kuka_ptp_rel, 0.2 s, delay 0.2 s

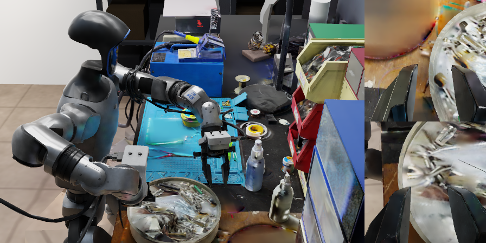R joints 96 -90 -84 -2 60 -24 85, 144 -253 106, 2 63 -77, 100 -4 -1, 28. L joints -107 -2 -53 54 -46 50 -33, 319 -197 101, 13 -74 -66, -99 -17 -1, 28. Camera 269 -923 729, -4 84 -54, 100 4 0

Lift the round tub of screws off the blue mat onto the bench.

R: PTP_REL {A1 0.05, A2 -0.06, A3 0.02, A4 0.08, A5 0.01, A6 -0.04, A7 0.00}
R: GRIP(29.4)
L: PTP_REL {A1 0.00, A2 -0.14, A3 -0.04, A4 0.33, A5 0.16, A6 -0.22, A7 -0.18}
L: GRIP(29.0)
